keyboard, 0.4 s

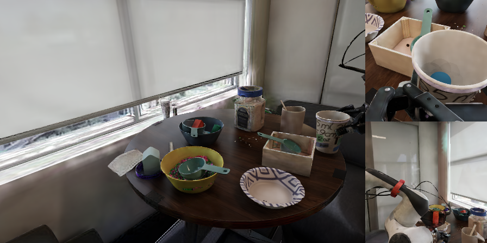R 448 312 627, -89 43 11, 14 3 99, 80. Camera 401, -3 38 93, 100 7 0

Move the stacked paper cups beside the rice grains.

> a1 f10
